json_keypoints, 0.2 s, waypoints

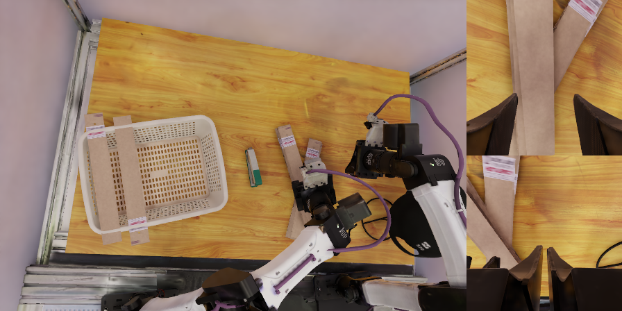R 358 -291 123, 22 -3 -97, -8 -100 1, 4. L 302 -182 73, 59 -14 -80, 23 -92 33, 56. Camera 302 198 827, 13 -19 -97, -2 -98 19
{"right": {"points": [331.1, -288.4, 239.4, 359.0, -279.4, 122.4, 357.2, -303.5, 122.6]}, "left": {"points": [230.8, -164.7, 168.5, 310.3, -216.6, 85.7, 292.9, -146.5, 60.5]}}

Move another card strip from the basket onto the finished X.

{"right": {"points": [331.1, -288.4, 239.4, 359.0, -279.3, 122.4, 357.2, -303.5, 122.6]}, "left": {"points": [234.5, -165.5, 156.4, 313.3, -217.2, 72.7, 296.1, -146.0, 48.1]}}
